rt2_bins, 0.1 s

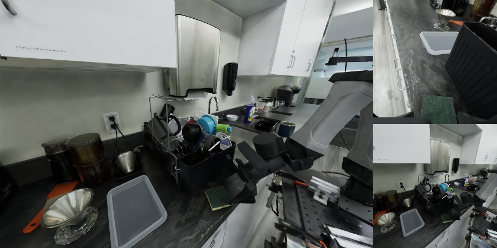R 279 333 52, 45 78 -43, 89 -40 21, 73. Camera 126 618 410, 74 -57 -35, -61 -79 -1

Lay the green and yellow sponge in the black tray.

0 130 129 126 128 128 128 0
